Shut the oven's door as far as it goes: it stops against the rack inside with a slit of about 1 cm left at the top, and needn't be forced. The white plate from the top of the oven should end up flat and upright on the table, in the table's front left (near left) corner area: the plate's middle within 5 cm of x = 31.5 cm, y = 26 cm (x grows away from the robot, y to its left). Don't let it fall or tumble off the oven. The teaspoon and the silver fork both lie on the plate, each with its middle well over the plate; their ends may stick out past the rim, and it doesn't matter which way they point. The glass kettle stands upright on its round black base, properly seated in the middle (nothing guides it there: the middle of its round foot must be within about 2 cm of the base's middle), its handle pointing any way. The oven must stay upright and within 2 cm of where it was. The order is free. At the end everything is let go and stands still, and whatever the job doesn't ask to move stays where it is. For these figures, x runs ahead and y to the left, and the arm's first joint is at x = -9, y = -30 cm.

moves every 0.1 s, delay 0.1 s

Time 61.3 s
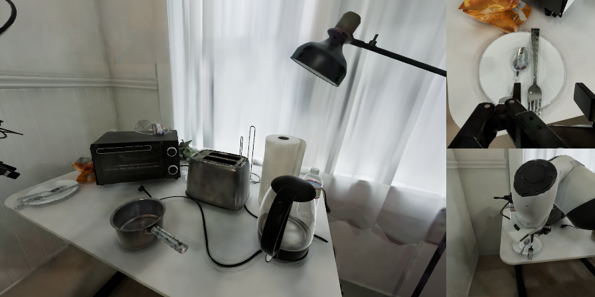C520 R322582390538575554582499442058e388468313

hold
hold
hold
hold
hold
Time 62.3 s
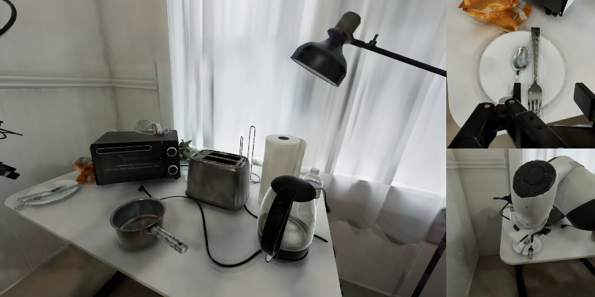C520 R321582390538575553582499442058e388468313

hold
hold
hold
hold
hold
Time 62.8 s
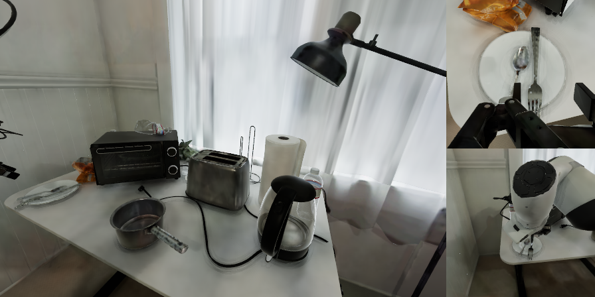C520 R321582390538575553582499442058e388468313

done
